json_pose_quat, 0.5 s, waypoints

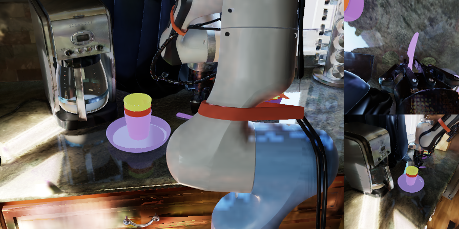R 573 -25 14, 1 0 -100, -89 46 -1, 34. Camera -485 170 639, 86 -9 -50, -10 -100 0
{"arm": {"position": [0.573, -0.025, 0.014], "rotation": [0.002, -0.518, 0.855, -0.004], "gripper": 0.034}}

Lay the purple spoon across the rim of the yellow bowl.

{"arm": {"position": [0.573, -0.023, 0.014], "rotation": [0.000, -0.520, 0.854, -0.004], "gripper": 0.000}}
